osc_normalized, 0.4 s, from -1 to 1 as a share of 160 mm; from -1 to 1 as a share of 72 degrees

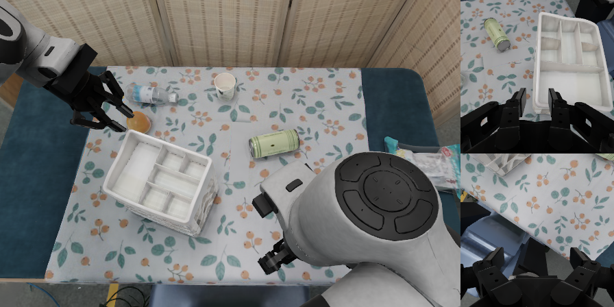R 275 -126 327, 0 1 -100, 55 -84 -1, 85. L 547 218 298, -21 -54 -82, -93 36 1, 30. Camera 220 -20 862, 39 0 -92, -2 -100 -1

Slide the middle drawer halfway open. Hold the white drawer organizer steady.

[-0.090, 0.360, -0.065, -0.007, -0.004, 0.557, -1.00, 0.028, -0.003, -0.005, -0.005, -0.002, -0.005, 0.29]
